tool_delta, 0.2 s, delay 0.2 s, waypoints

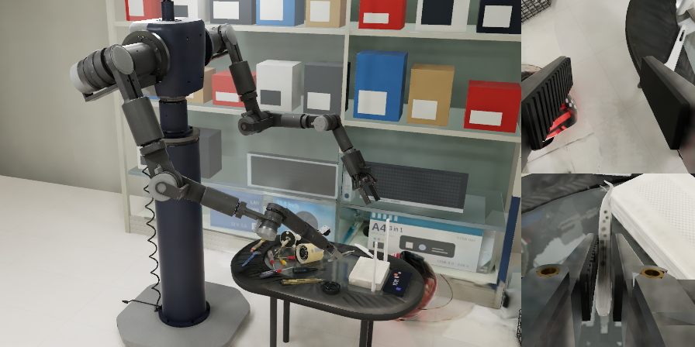R 257 878 1609, 63 67 39, 53 0 -85, 9. L 419 784 1860, 41 79 -46, -74 0 -67, 49. Camera 947, 0 34 94, 100 0 0

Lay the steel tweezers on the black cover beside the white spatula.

R547443566500500498491 L500500500500500500501
